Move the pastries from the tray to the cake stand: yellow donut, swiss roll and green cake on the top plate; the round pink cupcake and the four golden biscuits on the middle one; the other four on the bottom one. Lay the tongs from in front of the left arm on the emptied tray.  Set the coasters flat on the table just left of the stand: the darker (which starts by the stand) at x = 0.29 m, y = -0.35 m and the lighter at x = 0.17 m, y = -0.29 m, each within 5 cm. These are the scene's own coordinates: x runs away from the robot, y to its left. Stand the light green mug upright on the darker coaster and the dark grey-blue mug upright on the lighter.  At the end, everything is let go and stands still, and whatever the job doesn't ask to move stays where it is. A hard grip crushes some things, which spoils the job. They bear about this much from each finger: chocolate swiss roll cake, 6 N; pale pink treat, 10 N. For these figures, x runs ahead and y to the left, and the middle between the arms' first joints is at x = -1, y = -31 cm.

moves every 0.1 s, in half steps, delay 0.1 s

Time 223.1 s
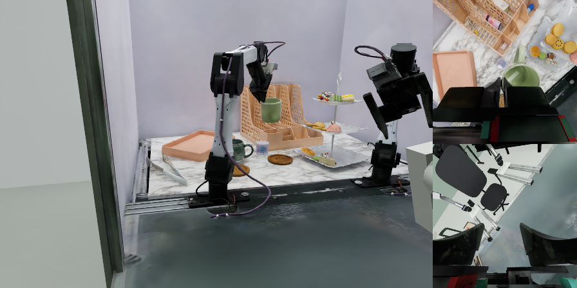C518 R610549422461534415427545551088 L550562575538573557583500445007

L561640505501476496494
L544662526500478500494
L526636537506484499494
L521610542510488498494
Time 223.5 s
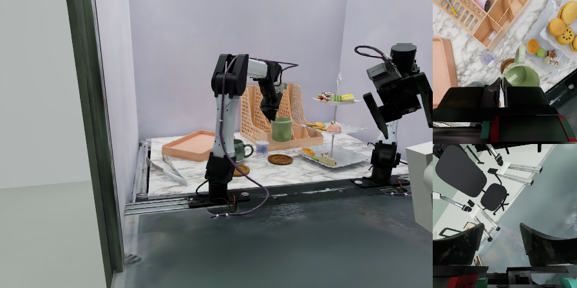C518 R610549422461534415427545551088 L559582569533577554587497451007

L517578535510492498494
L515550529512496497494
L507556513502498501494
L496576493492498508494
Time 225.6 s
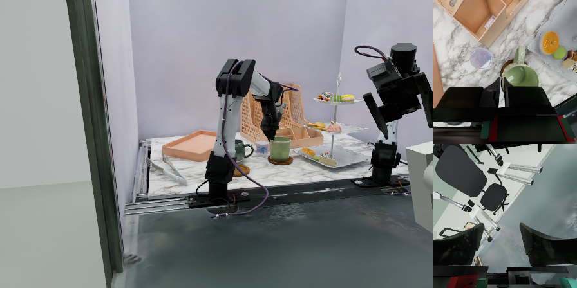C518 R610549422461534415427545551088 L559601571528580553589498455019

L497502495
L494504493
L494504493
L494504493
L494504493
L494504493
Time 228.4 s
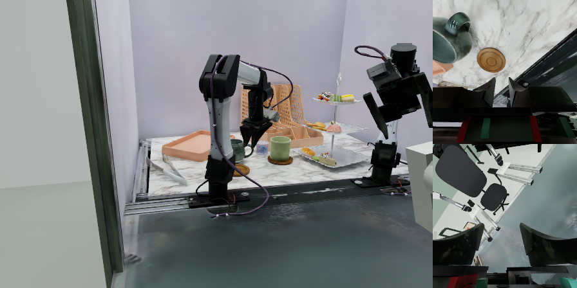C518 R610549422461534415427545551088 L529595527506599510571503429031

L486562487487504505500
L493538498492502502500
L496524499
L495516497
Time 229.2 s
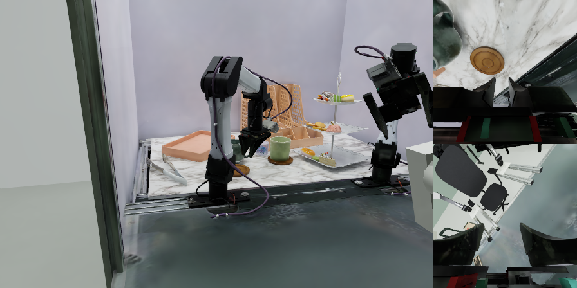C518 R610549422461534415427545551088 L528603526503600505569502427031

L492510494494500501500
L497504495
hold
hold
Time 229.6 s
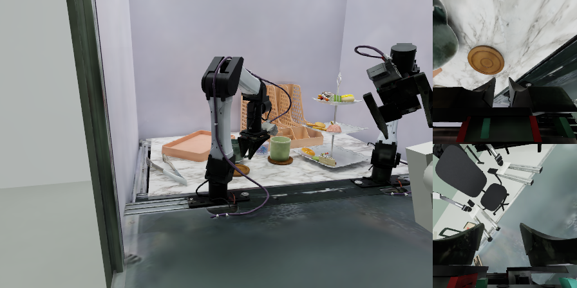C518 R610549422461534415427545551088 L527604525502600502569500427031

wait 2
L500514500
L500528500
L500552502
L504566507
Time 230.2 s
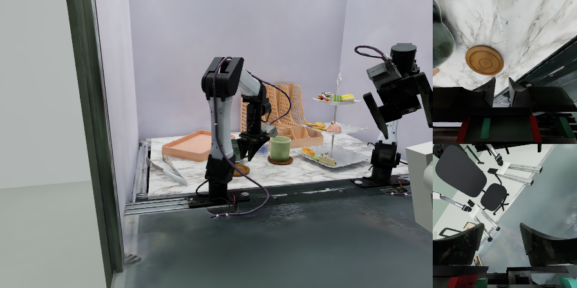C518 R610549422461534415427545551088 L527607524502600501569500427031

L507570511
L510564514
L511544518507500496500
L513530519507500494500
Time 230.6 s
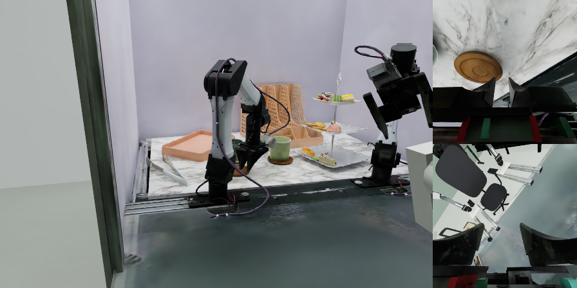C518 R610549422461534415427545551088 L526617523500600499569499427031

L510516516505500497500
L507508513
L504506507
L503504505
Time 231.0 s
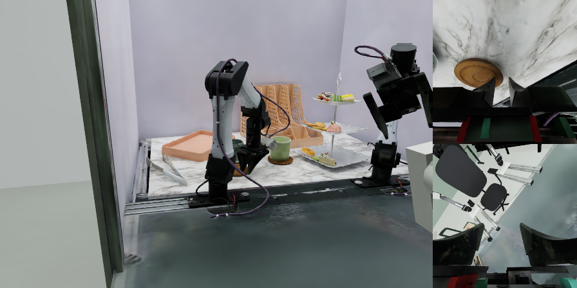C518 R610549422461534415427545551088 L527619524502600501569500427031

L503502505
L501502504
hold
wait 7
L500502502502500500468
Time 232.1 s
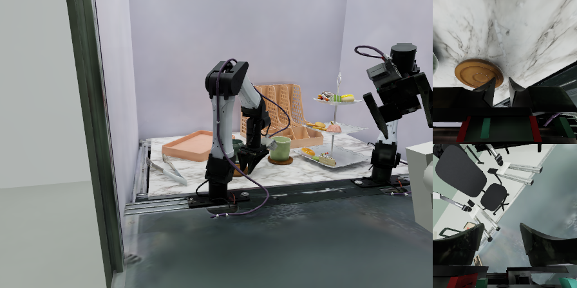C518 R610549422461534415427545551088 L527620524502600502569500427031

L500502502502500500468
L504502499500500498479
L504502499500500498488
L504502499500500498488
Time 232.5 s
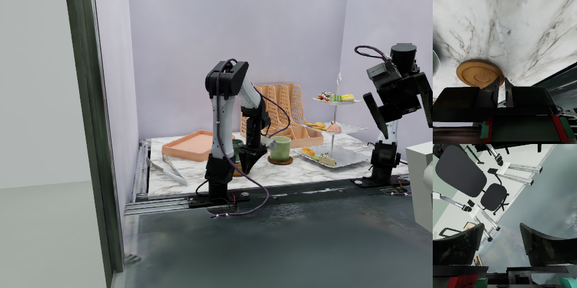C518 R610549422461534415427545551088 L527620525501600502568501427012

L504502499500500498488
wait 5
L511464510509500494490
L517428518516500488490
L523414509510502491490
L526402498507504494490
L555418488502512501490
L580442474499520504490
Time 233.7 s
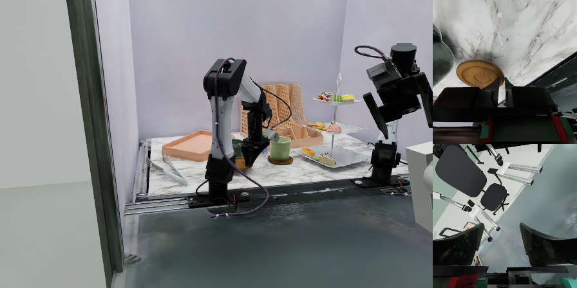C518 R610549422461534415427545551088 L531612528507600507567500426012

L616458471497530505490
L636470476499532504490
L636472483501530504490
L628470485503528503490
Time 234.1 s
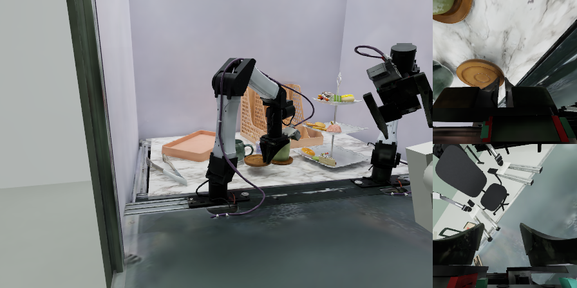C518 R610549422461534415427545551088 L550609524507600503552499415012

L589494484501520506490
L553518481499516511490
L516538482499508511490
L504544493502502508490
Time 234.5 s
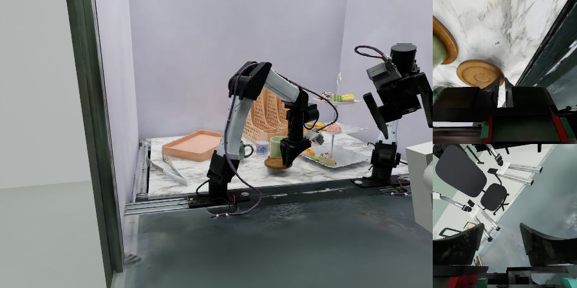C518 R610549422461534415427545551088 L566613522506600500540498409012

L500530500
L496522501
L496508501
L496498499
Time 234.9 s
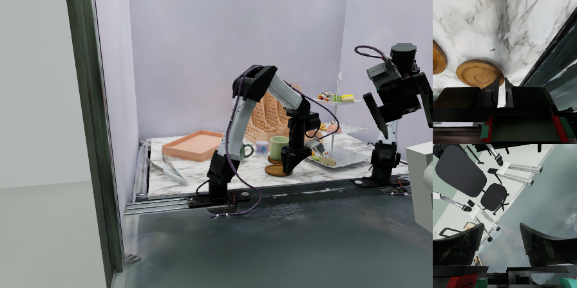C518 R610549422461534415427545551088 L566619521504600499540498408012

L496498499
L496498499
L496496499
L496496499
L496496499
L496496499
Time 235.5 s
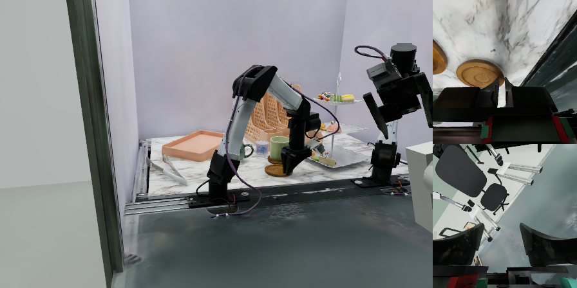C518 R610549422461534415427545551088 L566619521504600501540499408012

L496494499
L496494499
L496496499
L496496499
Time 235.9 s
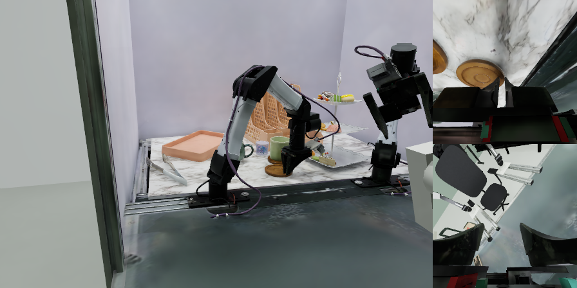C518 R610549422461534415427545551088 L566619521504600501540500408012

L496496499
L496496499
L496496499499500502521
L498496499499500502521
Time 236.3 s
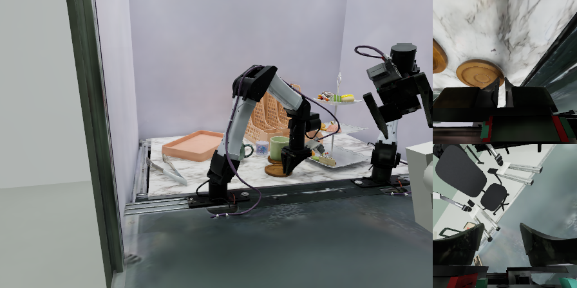C518 R610549422461534415427545551088 L566619521504600502540500408012

L498496499498500500519
L500496500
L500496502
hold
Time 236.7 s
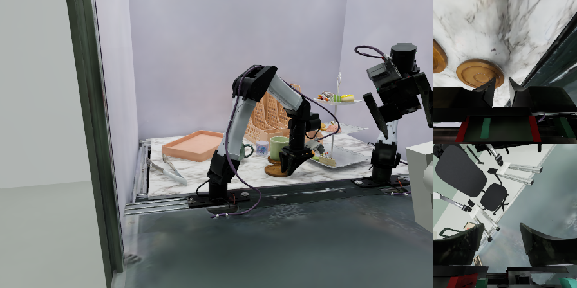C518 R610549422461534415427545551088 L566619521503600501540500408032

hold
L502496501
L502496501
L502496501
L504496501
L504496501
L504496501
L505496503
L505496503
L504498501
L504498501
L505498503
L503498503
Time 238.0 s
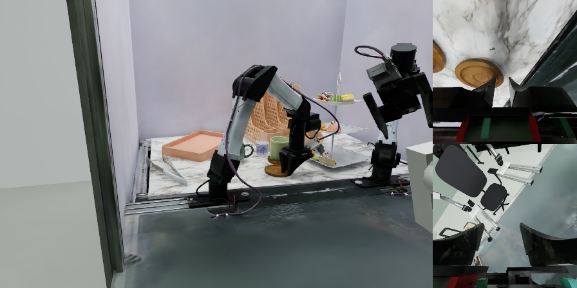C518 R610549422461534415427545551088 L566619521503600501540499408032

L503498503
L502498501
hold
L515450511508502490500
L528400520516500480500
L508380516514500482500
L478384510510498491500
L432418525510490498500
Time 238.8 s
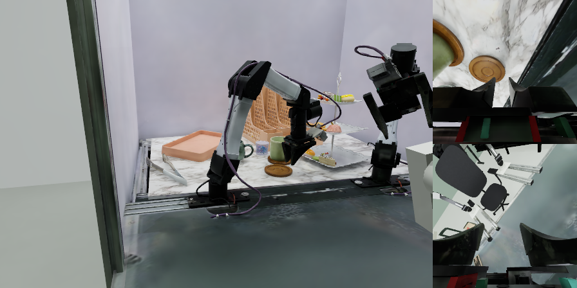C518 R610549422461534415427545551088 L570606523513599507540501409032

L400450546513484503500
L372460583522476499500
L357462604530472495500
L353458615535472491500
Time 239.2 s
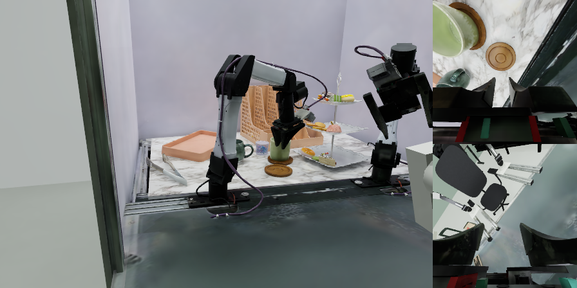C518 R610549422461534415427545551088 L557593530518597516549505413032

L360456626538474488500
L368444634544476487500
L377432642548478484500
L389450635540480486500
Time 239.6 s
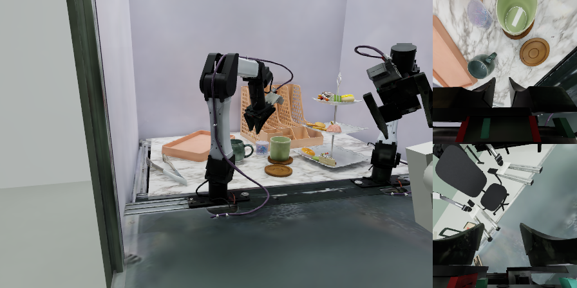C518 R610549422461534415427545551088 L534583548520590538566516427032

L403466631533484485500
L423488612525488485500
L437510594519492487500
L460542570514498490500
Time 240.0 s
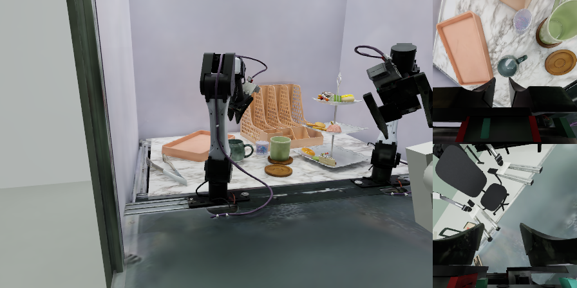C518 R610549422461534415427545551088 L516577564519582553577521440032

L479562555513500493500
L495572538507504496500
L500568527
L502546526
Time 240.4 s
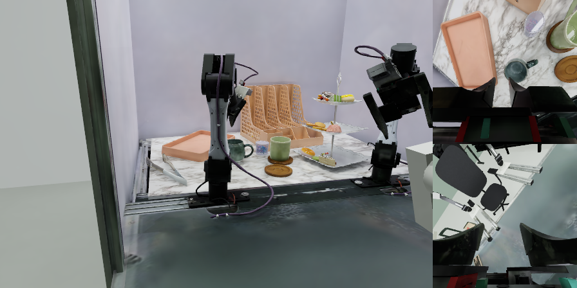C518 R610549422461534415427545551088 L512582569521579557578521442032

L499534523
L499532519
L498534515
L497536511
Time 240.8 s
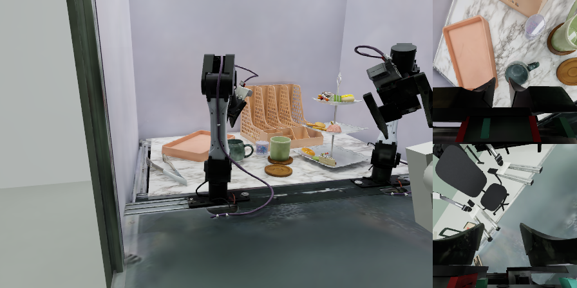C518 R610549422461534415427545551088 L512583570522577559578522442032

L496536509
L496532507
L498520507
L500504506
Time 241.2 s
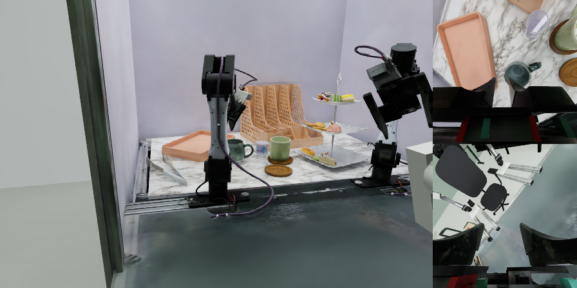C518 R610549422461534415427545551088 L512587571522579558578521441032

L501496504
hold
hold
hold
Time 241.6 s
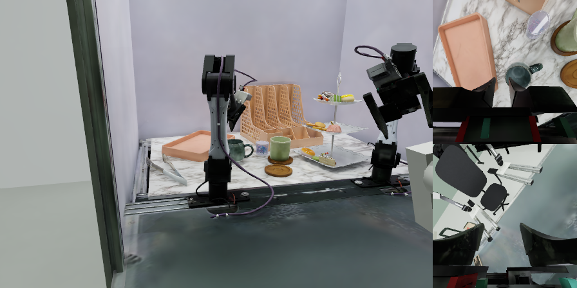C518 R610549422461534415427545551088 L512588572522578558578522441032

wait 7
L497514495
L492528492
L489552490
L491562496
L496554507508500498500
L502544516512500497500
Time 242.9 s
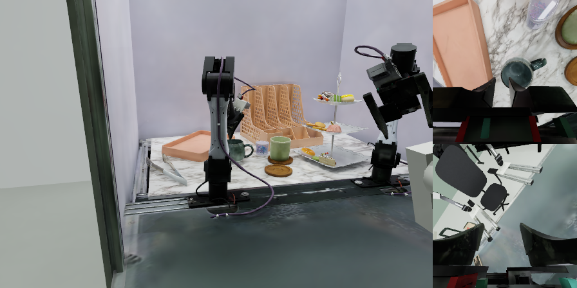C518 R610549422461534415427545551088 L510598568521581554578519441032

L504526524512500497500
L504518524512500497500
L503508520508500498500
L501506514
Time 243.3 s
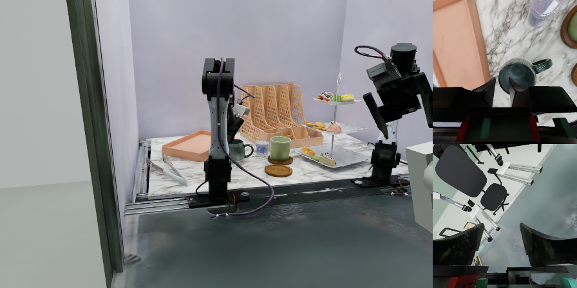C518 R610549422461534415427545551088 L510602569522579557578521441032

L502506510
L502506510
L502506508
L501508506
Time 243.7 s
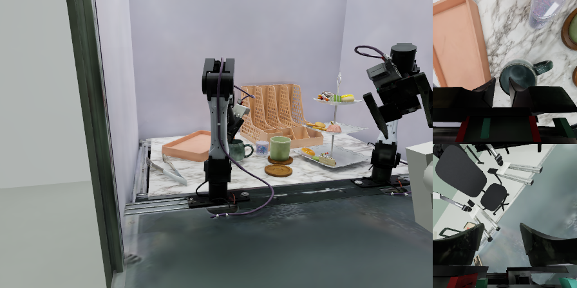C518 R610549422461534415427545551088 L510602570522578558578521441032

L501506506
L501502504
hold
hold
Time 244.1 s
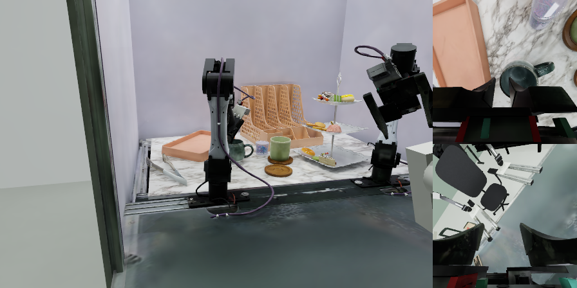C518 R610549422461534415427545551088 L510603571522578558578521441032

L500500500500500500468
L500502498500500500468
L500502498500500500479
L501502496500500500495
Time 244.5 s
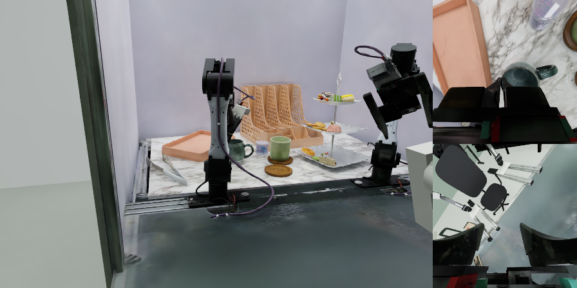C518 R610549422461534415427545551088 L510603571522578559578522441006

L501502496500500500495
L501502496500500500495
hold
hold
hold
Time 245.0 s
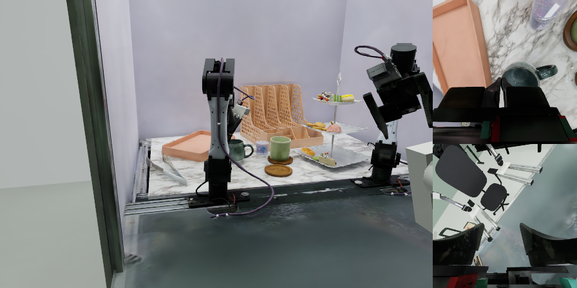C518 R610549422461534415427545551088 L510603571522577559578522442006

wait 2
L502474510508500498495
L503448520516500498495
L504396534528500497495
L505346546540500496495
L510314539540500496495
L515288535540500494495
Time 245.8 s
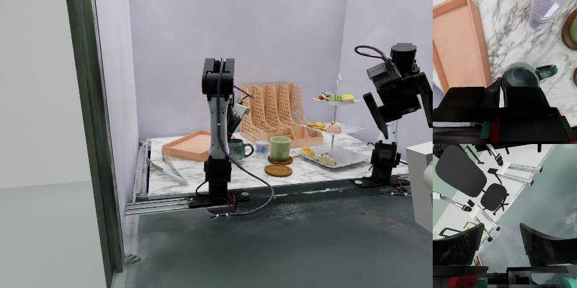C518 R610549422461534415427545551088 L510600570522577560578523442006

L540314502530500495495
L561362464517498494495
L598418430506500492495
L621450414503498489495
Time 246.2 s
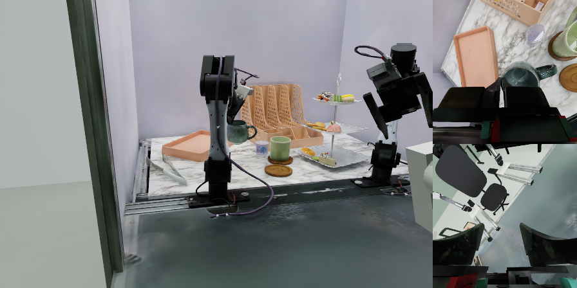C518 R610549422461534415427545551088 L516581570524571566578527443006

L630472416503494489495
L632492416503488489495
L625504423501484489495
L617506432502482491495
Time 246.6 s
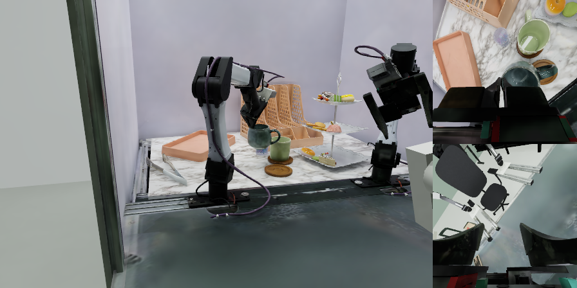C518 R610549422461534415427545551088 L538583553530575560574522436006

L593508452506480490495
L573514471508478490495
L545528497510478491495
L527532518514480490495
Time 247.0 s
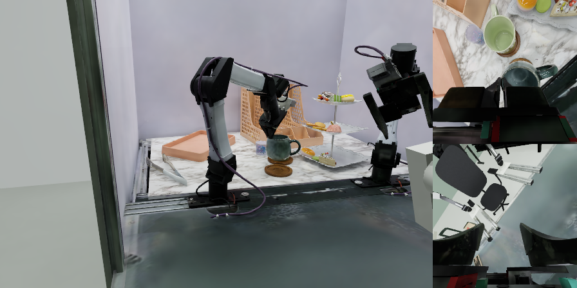C518 R610549422461534415427545551088 L552589541529578556573519435006

L522514532517484487495
L524494537521488484495
L515490527515492492495
L506500515508492500495
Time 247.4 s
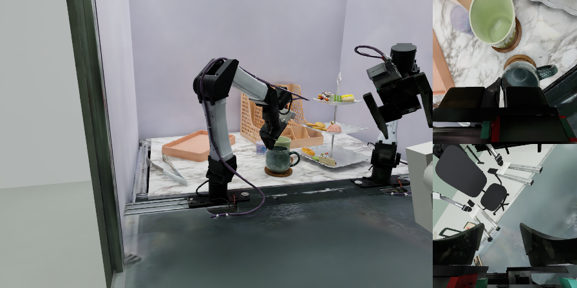C518 R610549422461534415427545551088 L552600538524580555576519438006

L503496514506494500495
L503494514508494500495
L503494514508494500495
L503494514506494500495
